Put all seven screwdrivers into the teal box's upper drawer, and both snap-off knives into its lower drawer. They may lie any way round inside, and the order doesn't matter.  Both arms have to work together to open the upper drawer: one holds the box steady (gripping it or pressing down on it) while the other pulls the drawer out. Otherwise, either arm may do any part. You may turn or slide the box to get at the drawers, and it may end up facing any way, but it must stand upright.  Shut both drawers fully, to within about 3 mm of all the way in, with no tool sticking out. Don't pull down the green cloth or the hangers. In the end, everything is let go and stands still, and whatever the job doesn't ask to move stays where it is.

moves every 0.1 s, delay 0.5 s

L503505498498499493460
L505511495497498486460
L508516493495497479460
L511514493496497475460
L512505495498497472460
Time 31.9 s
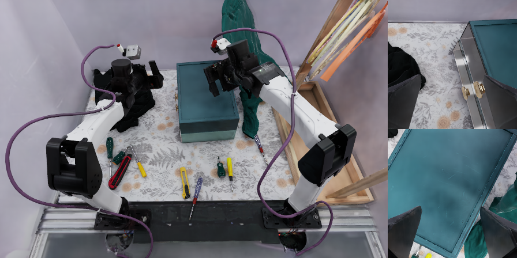C559 R519649391462562569586495551085 L453655409526533591595474482086

L512500496500496470474
L511499496501496469500
L511498495501496469500
L511497496502496469500
L511495497502496468500
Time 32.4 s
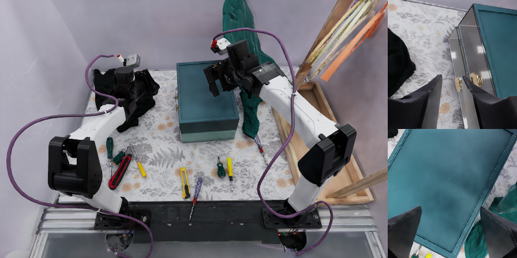C559 R519649391462562569586495551085 L455665405528539588591459490015

L511495497502496468500
L511497497502496468500
L510500497501497469500
L509500497500497469500
L508498497500497469500
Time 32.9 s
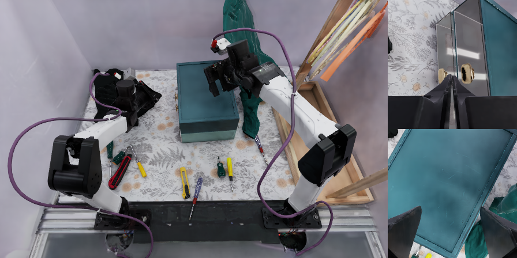C559 R519649391462562569586495551085 L459674401533536587573432501000

L507495496500497469500
L507494495500496469500
L506494495500496470500
L516499496500496470500
L528503496500497471500
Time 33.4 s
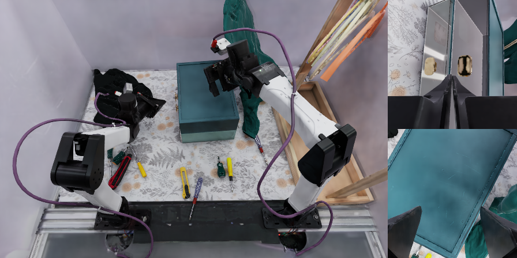C559 R519649391462562569586495551085 L462681397538531587546412511000

L526499498502498477500
L525492501504499484500
L517482506507498490500
L514479509508497494500
L517482508507497496500
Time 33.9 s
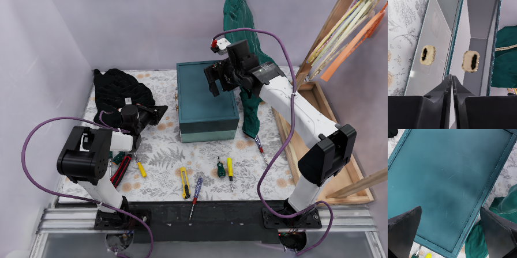C559 R519649391462562569586495551085 L464687394540526588514403522000

L520484508506498497500
L519483510506498498500
L515482510507499498500
L519481509507501497500
L522481507506503497500
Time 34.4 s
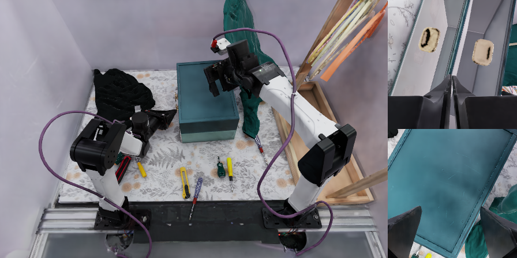C559 R519649391462562569586495551085 L474691392543523587500403525000

L525480506507504497500
L525479505507505497500
L527480504506506497500
L528480503506507497500
L529480503506507497500
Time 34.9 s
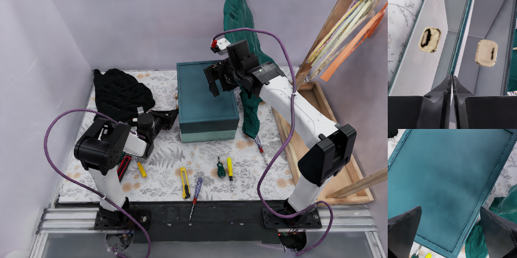C559 R519649391462562569586495551085 L475692393537523590499403525000

L528480503506507496500
L527481503506507496500
L524481502506507496500
L522481502506507497500
L522481501506507497500
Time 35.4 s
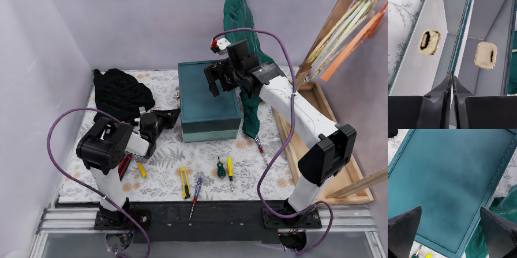C559 R519649391462562569586495551085 L477692394535523591499403525000

L522481501506507497500
L522481501506507497500
L520481501506507497500
L515483500505506497500
L508487500504504498500
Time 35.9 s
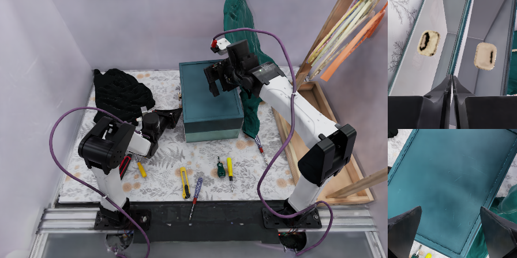C559 R519649391462562569586495551085 L479691394535523591499403525000

L503490500503503498500
L502492500503502498500
L501492500502502499500
L500493500
L499495500
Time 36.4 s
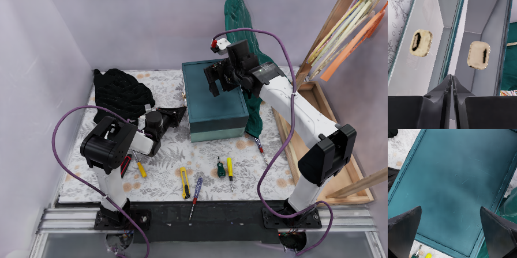C559 R519649391462562569586495551085 L484689394539520590499403522000

L498496501
L498496501
L498497501
L498497501
L485496500
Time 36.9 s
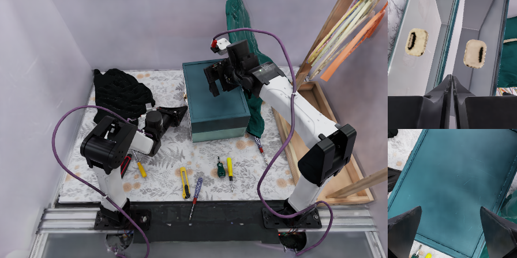C559 R519649391462562569586495551085 L485688394542519589498402521000

L473495498
R498511495499499501460 L459494498501498500500
R496522490498499501460 L447499498500495502500
R494529486497498502460 L442511497496493504500
R493521485500498504460 L459517507494489505500
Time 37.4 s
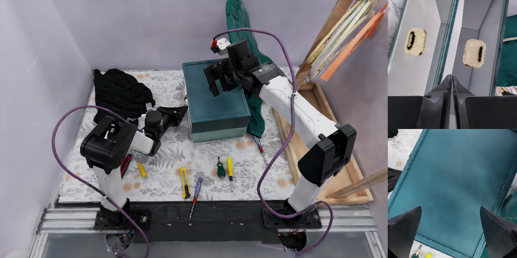C559 R519649391462562569586495551085 L485688394543518589498402521000

R489508487504498507460 L479516519494487505500
R488503491506499508474 L495519530493486504540
R489501496507499508500 L501521538493485504540
R490499500506500508500 L496532536490485505540
R492503500504500506500 L487544524486485505525
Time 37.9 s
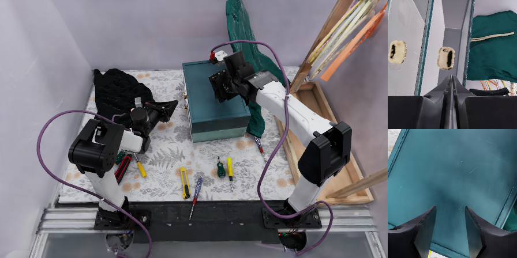C559 R520663387465570562585496552035 L474678395546509589495401512000

R494507498502500504500 L481546515486486505520
R496511496 L479542510487487505511
R498515493 L480540508488488505500
R499519492 L481539508488488505500
R500523490496499500500 L481538507488489505500
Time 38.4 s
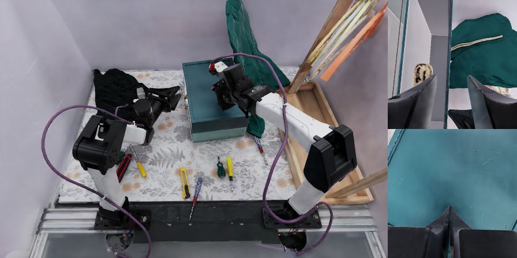C559 R518668385461566564585498553000 L479672404544502590493400505046

R501526489495499499500 L483536506489490504500
R502529488494499498500 L485528504491492504500
R502531487492499497500 L489518502494494503500
R503533486491500496500 L493509500497496502500
R504537485490500496500 L495504499
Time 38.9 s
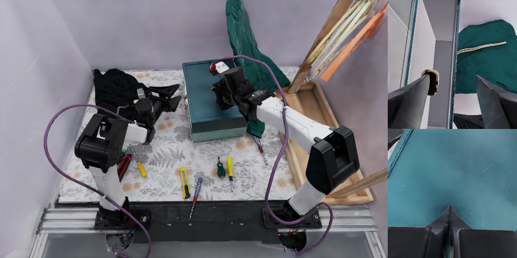C559 R517668386459560568585498553000 L478675405541505591494401508062

R505538484490500495500 L497502498
R506538483489500495500 L499500498
R506538483488499494500 L500499498
R506538483488499494500 L500497499
R506538482487500494500 L500497499
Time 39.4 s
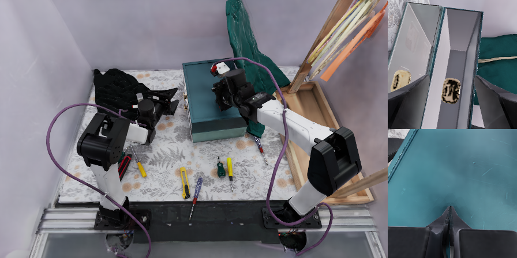C559 R516668387457556571585498553000 L475682407533515593497401517062

R506538482487499494500 L501496500
R506538482487499493500 L501495500
R506538482487500493500 L500495501
R506538482487500493500 L500495501
R506538482487500494500 L500495501
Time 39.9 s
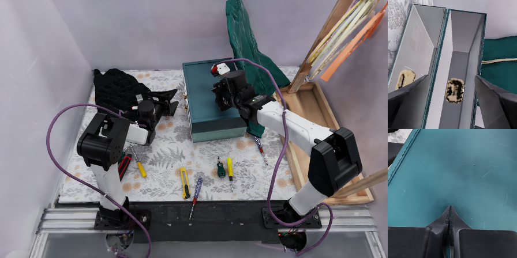C559 R516668387456554572585498553000 L474684406533516593498402518062

R506538482487500494500 L500495501
R506538482487499494500 L500496501
R506539482487499493500 L500496501
R506538482487500493500 L500496500
R506538482487500493500 L501496500
R506538482487499493500 L501497500
R506538482487499494500 L501498500
R506538482487500493500 L501498500
R506538482487500493500 L501498500
R506538482487500493500
R506538482487499494500
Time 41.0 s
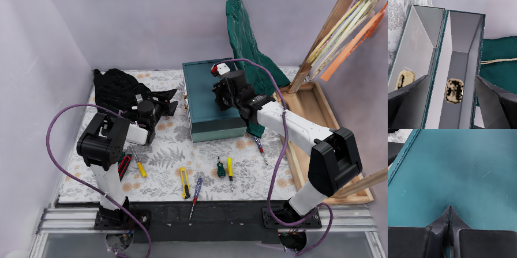C559 R516668387456554572585498553000 L474683406532515593497402517062

R506538482487499494500
R506539482487500493500
R506539482487500493500
R506538482487500493500
R506538482487499494500
R506538482487499494500 L510498501
R506538482487500493500 L518498503
R506538482487500493500 L525498504
R506538482487500493500 L528498506
R506538482487499493500 L522503507
R506538482487499494500 L516510508497496500500
R506538482487499493500 L510516507495495500500
R506538482487500493500 L509517507495496500500
R506538482487500493500 L507517505495497500460
R506538482487500493500 L507516504495499500460
R506539482487499493500 L507513503496499500460
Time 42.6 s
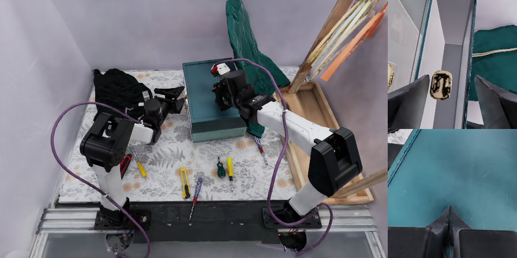C559 R516668387456554572585498553000 L483678406536511593497401512062

R506538482487499494500 L507501504499500499471
R506538482487499493500 L507501504499500499471
R506538482487499493500 L507501503500500499471
R506538482487499493500 L500501503
R506539482487499493500 L493501502
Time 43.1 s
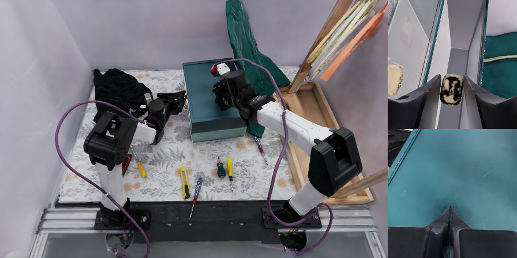C559 R516668387456554572585498553000 L483682407531515594498401516030

R506538482487499494500 L478501500
R506538482487500494500 L465502497
R506538482487499493500 L456502495
R506538482487500493500 L448502493
R506538482487500493500 L447502493
R506538482487500493500 L448502494
R507538482487499493500 L448502494
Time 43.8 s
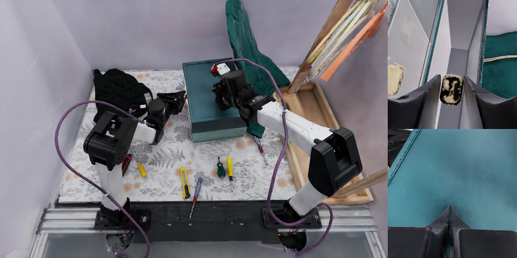C559 R516668387456554572585498553000 L482682407532515593498401516030

R507538482487499493500 L451502494
R507538482487499493500 L455502493
R507536482487500493500 L462502494
R507536482487500493500 L468502494
R507537482487500493500 L473502495
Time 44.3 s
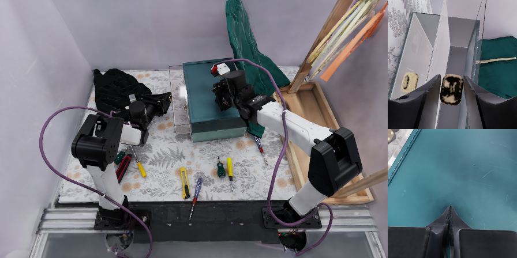C559 R516668387456553572585498553000 L465682406534514593497401516030

R507536482487500493500 L476502496
R507537482487500493500 L479502496
R507537482487499493500 L481502496498497500490
R507537482487499493500 L482502496498497500490
R507537482487499493500 L482502496498497501490
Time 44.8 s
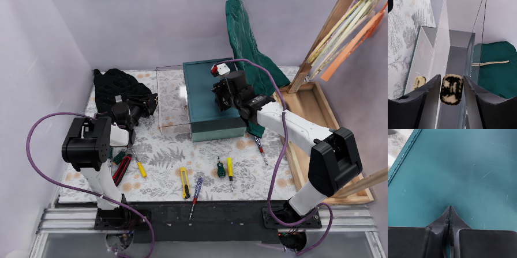C559 R516668387456553572585498553000 L452682404535514593497401516030

R507537482487499493500 L482502496498497501490
R507537482487499493500 L484502496498497500490
R507537482487499493500 L487502497499497500490
R507537482487499493500 L490502497499497500490
R507537482487499493500 L492502497498497500490
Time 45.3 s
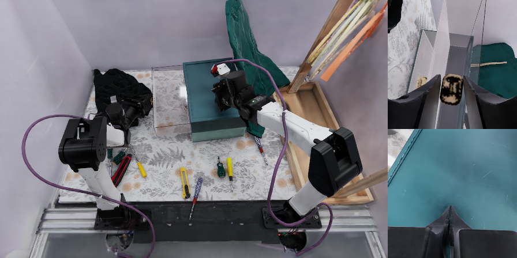C559 R516668387456553573585498553000 L447682404535514593497401516030

R507537482487499493500 L492502497499497500490
R507537482486499493500 L491502497499497500490
R507537482486499493500 L492502497
R507537482486499493500 L495502497
R507536482487499493500 L499502498
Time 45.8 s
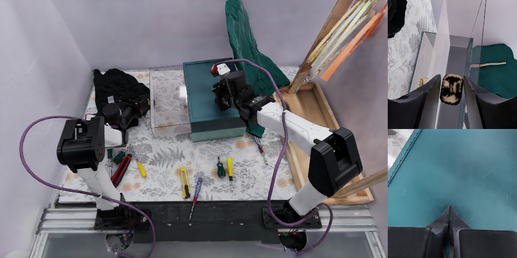C559 R516668387456553573585498553000 L445682404535514593497401516030

R507536482487499493500 L501502499
R507537482486499493500 L502502499
R507537482486499493500 L502502499
R507537482486499493500 L502502499
R507536482487499493500 L502502499
R507537482487499493500 L502502499
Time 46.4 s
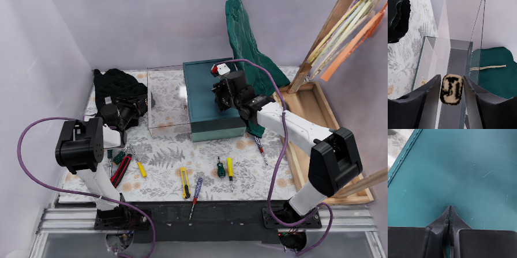C559 R516668387456553573585498553000 L442682403532514594499401515030

R507537482486499493500 L502502499
R507537482486499493500 L502502499
R507536482486499493500 L502502499
R507537482486499493500 L502502499
R507537482486499493500 L501502500
R507537482486499493500 L501502500
R507536482487499493500 L501502500
R507536482487499493500 L501502500
R507537482486499493500
R507537482486499493500
R507537482486500493500 L501502500498501499523
R507537482486499493500 L501502500498501499523
R507537482487499493500 L501502500499501499522
R507536482487499493500 L501500500502501504500
R507537482486499493500 L494495497503501506500
R507537482486499493500 L487491493503501506500
R507537482486499493500 L483483483503501506500
R507536482486500493500 L481475474503500506500
